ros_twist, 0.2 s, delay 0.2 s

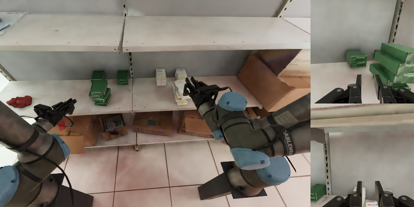R 407 -236 289, 98 17 1, 17 -98 2, 25. L 455 427 101, 91 -40 -11, -39 -91 13, 25. Camera -111 -4 748, 63 -8 -77, -7 -100 4

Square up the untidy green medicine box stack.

right_twist: {linear: {x: 0.001, y: 0.019, z: -0.011}, angular: {x: 0.00, y: 0.07, z: 0.03}}
right_gripper: {position: 0.025}
left_twist: {linear: {x: 0.001, y: -0.007, z: -0.026}, angular: {x: 0.05, y: 0.05, z: -0.04}}
left_gripper: {position: 0.026}
